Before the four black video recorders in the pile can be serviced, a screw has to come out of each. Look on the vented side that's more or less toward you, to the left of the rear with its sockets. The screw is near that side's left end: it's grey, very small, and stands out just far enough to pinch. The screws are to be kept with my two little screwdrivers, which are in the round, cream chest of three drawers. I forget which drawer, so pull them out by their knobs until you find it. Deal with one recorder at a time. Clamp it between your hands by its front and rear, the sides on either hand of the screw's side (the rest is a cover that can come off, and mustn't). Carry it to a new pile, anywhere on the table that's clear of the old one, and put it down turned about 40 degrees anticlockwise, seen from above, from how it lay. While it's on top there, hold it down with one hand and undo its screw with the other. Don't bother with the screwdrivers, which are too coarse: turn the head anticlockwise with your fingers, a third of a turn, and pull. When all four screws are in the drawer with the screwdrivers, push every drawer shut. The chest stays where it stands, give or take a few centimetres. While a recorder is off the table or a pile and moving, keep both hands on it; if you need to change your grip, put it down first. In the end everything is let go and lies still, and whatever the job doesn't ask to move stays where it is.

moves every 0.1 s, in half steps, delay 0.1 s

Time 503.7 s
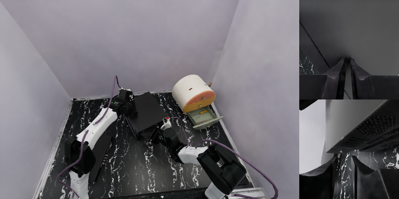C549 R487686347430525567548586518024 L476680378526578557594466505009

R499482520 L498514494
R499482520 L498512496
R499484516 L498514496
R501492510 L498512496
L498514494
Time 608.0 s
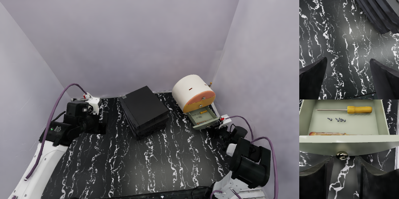C549 R589699364466526590594501535039 L437648338512574567598500483080

R494502498
R496504496
R498504498
R498504498
hold
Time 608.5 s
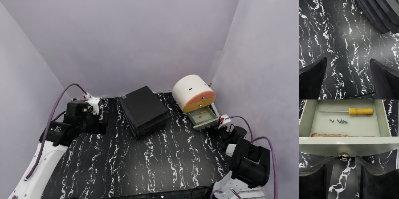C549 R587700364465526590593502536039 L437648338512574567598500483080

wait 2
R493500514
R488500527
R483498547
R486492563
R491482580504506496500
R488480587506506496500
R486480591506506496500
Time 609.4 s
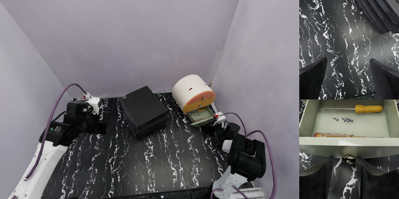C549 R582702372463528589593503538039 L437648338512574567598500483080

R486480591506506496500
R493480568504506498500
R498480562504506498500
R498480556504506498500
R498480558504506498500
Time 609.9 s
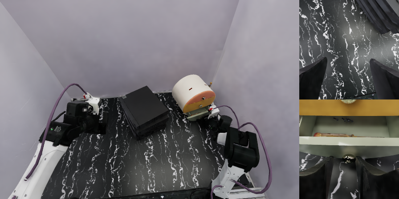C549 R578702384463527589593503538039 L437648338512574567598500483080

R498480554504506498500
R501482546502506498500
R503482540502506498500
R503482538502506498500
R506482532504506498500
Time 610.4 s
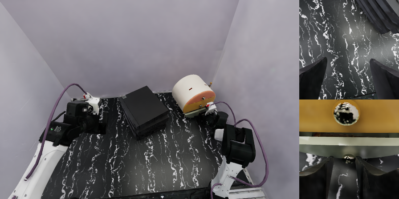C549 R576702390463527589593503537039 L437648338512574567598500483080

R506482532504506498500
R506482532504506498500
R506480536504504496500
R506478532504504496500
R508480529504504496500
